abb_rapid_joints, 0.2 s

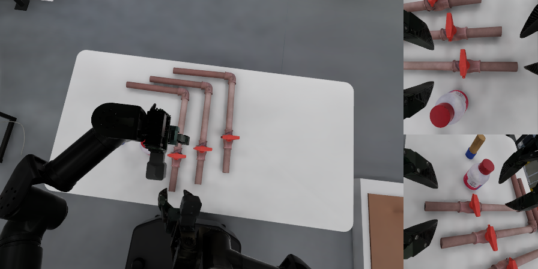R joints -24 -32 68 -130 -86 10 -78, 331 44 109, 58 27 -77, 3 -95 -31, 59. L joints -66 24 -64 -72 -33 -48 -85, 498 75 129, 8 -6 -100, -2 100 -6, 60. Camera 358 -42 964, 20 3 -98, 14 -99 0
T_ROB_R: MoveAbsJ [-23.5,-32.1,68.2,-130.0,-86.1,10.2,-78.1], vmax, fine, tool0;
T_ROB_R: g_MoveTo 59.1;
T_ROB_L: MoveAbsJ [-66.0,24.5,-64.4,-71.9,-33.2,-48.2,-85.5], vmax, fine, tool0;
T_ROB_L: g_MoveTo 59.7;

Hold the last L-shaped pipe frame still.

T_ROB_R: MoveAbsJ [-23.2,-32.6,67.9,-131.6,-86.6,10.4,-79.2], vmax, fine, tool0;
T_ROB_R: g_MoveTo 59.9;
T_ROB_L: MoveAbsJ [-66.5,24.9,-64.0,-73.0,-31.9,-47.8,-86.8], vmax, fine, tool0;
T_ROB_L: g_MoveTo 59.8;
